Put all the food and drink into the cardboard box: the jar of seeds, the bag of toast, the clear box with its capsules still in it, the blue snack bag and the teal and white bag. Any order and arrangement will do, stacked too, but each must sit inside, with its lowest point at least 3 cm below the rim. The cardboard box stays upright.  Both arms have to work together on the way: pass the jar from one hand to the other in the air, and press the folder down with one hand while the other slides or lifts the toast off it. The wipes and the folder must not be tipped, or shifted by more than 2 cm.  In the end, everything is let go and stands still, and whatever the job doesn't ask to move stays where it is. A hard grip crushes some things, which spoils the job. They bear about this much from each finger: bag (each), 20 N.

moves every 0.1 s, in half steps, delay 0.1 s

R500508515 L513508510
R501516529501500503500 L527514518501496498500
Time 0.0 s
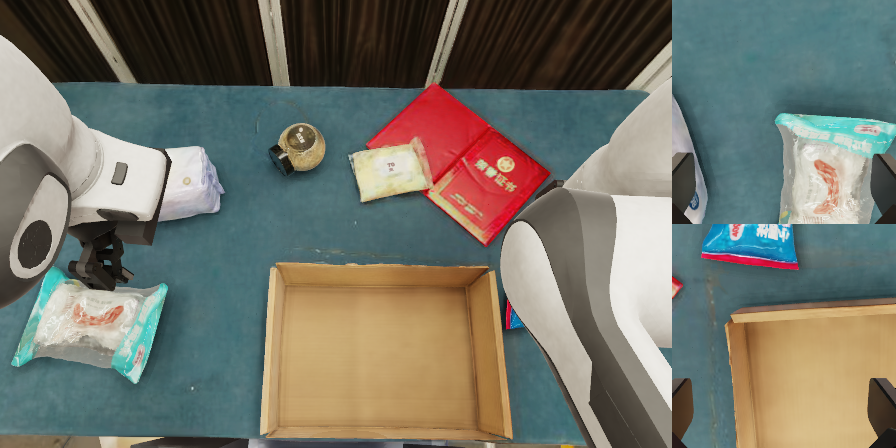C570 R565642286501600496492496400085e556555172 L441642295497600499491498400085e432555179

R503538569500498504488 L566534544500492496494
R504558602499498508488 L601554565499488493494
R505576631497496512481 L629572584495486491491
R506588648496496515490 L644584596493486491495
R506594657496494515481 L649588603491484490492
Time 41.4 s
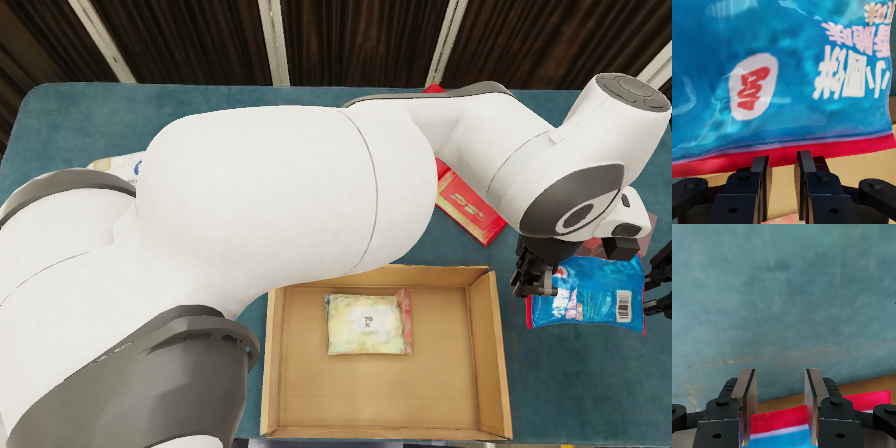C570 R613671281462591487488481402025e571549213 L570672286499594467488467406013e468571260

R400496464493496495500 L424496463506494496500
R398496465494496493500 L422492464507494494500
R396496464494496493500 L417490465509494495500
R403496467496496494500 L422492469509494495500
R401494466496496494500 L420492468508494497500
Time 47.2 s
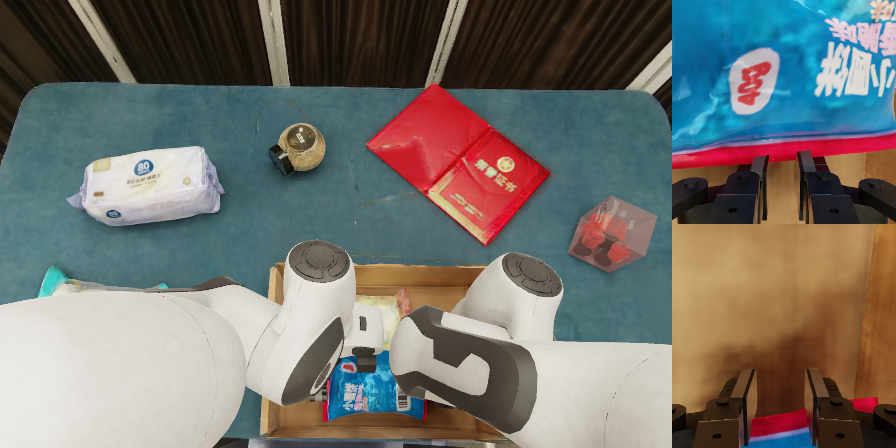C570 R542707253482593468497467406025e558548215 L497707256498594465498465406013e450551233

R513502514 L480500507
R512502514 L476494509
R507502514 L471474516
R503502514 L466456523
R494502515 L468428519
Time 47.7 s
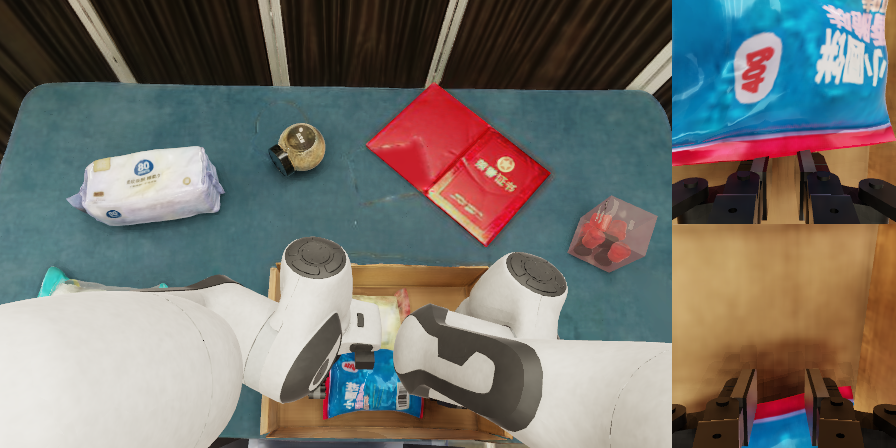C570 R543707253482593468498467406025e558548215 L496706257498594465498465406013e450551231

R486502513 L472408514
R477502514 L475412509
R466502514 L476424505506502502500
R460502513 L476414501
R458502512 L477398497
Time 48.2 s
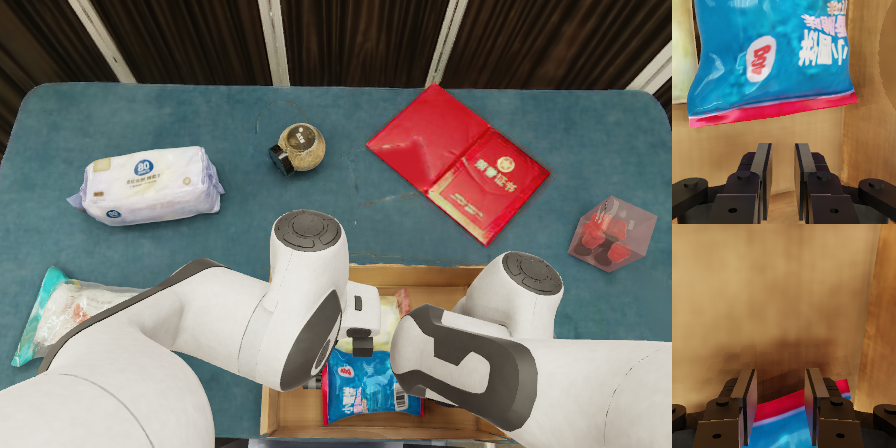C570 R542707254482593467499467406025e557548216 L495692260499593464498464407013e447549214

R464502513 L454396502
R470502513 L426400510506500501500
R479502513 L389434515509502499500
R486502513 L361466519509502499500
R496494515 L338494518508502501500
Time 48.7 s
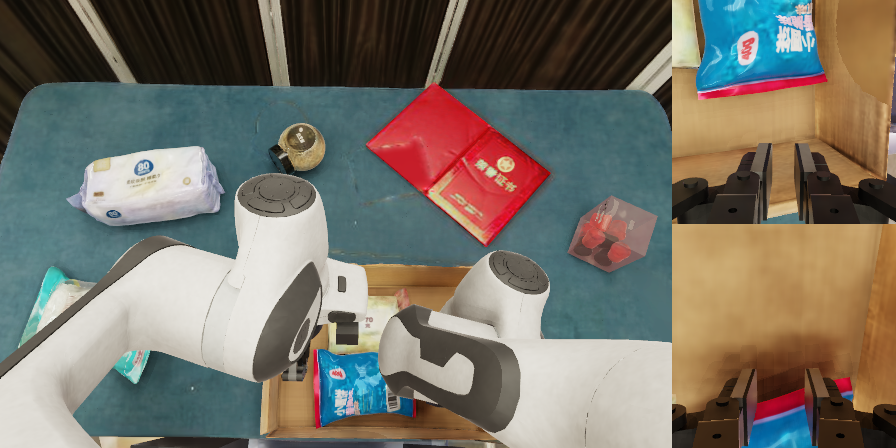C570 R539707254482593467500467406025e556548216 L489675262501594465496465406013e443550195

R501488518 L327508517508502501500
R510464526 L327510517508504501500
R519444532 L332510517507504503500
R515428530 L336508517507504503500
R509420525 L339508516507504503500
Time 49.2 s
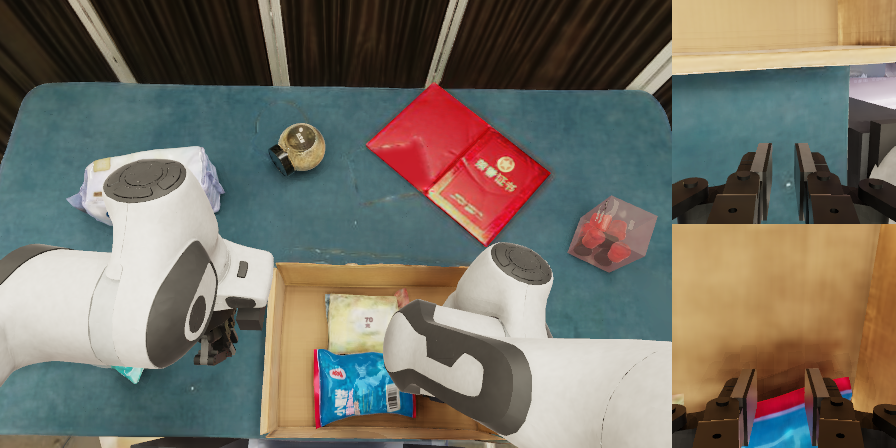C570 R540704255483592466501465406025e558548213 L462674268504595469494469405013e441552186

R488388517 L341508516506504501505
R472358514 L343510515506504501505
R430352520505506498500 L345512516506504501505
R396356525511508496500 L345514516506504501500
R358396526511508494500 L349516518506506502500
